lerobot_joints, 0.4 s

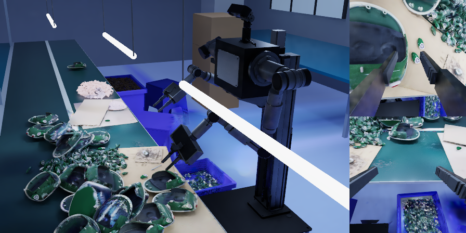R joints 64 -70 -68 -139 27 63 3, 316 -404 159, 80 -1 -60, -1 -100 0, 92. L joints -87 -104 125 -122 15 86 -42, 460 172 96, 58 -30 -76, 12 -89 45, 36. Camera 947 1614 874, -32 -88 -34, -94 34 0
{"right_j1.pos": 64.2, "right_j2.pos": -69.7, "right_j3.pos": -68.5, "right_j4.pos": -138.7, "right_j5.pos": 27.5, "right_j6.pos": 63.5, "right_j7.pos": 2.7, "right_grip.pos": 100, "left_j1.pos": -87.2, "left_j2.pos": -103.9, "left_j3.pos": 125.3, "left_j4.pos": -121.7, "left_j5.pos": 15.1, "left_j6.pos": 85.9, "left_j7.pos": -41.9, "left_grip.pos": 39}

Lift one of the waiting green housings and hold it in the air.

{"right_j1.pos": 64.2, "right_j2.pos": -69.7, "right_j3.pos": -68.5, "right_j4.pos": -138.7, "right_j5.pos": 27.5, "right_j6.pos": 63.5, "right_j7.pos": 2.7, "right_grip.pos": 100, "left_j1.pos": -87.6, "left_j2.pos": -103.3, "left_j3.pos": 123.6, "left_j4.pos": -113.3, "left_j5.pos": 13.9, "left_j6.pos": 77.9, "left_j7.pos": -41.5, "left_grip.pos": 37}
